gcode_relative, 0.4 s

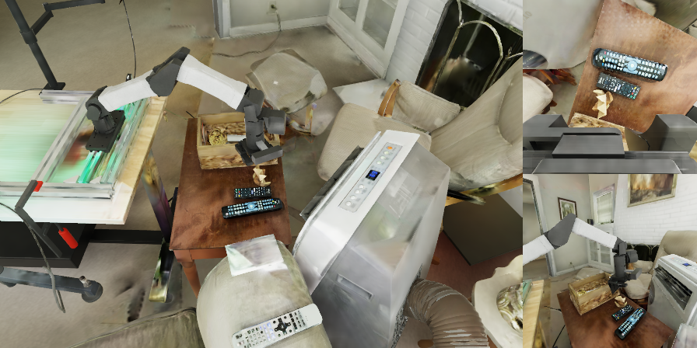R 491 -45 126, 4 -7 -100, -89 -45 0, 56. Camera 543 -869 943, -1 67 -74, 100 2 0

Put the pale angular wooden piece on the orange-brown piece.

G91 G1 X-0.3 Y0.1 Z-0.4 A0.0 B-0.2 C0.0 S55.8
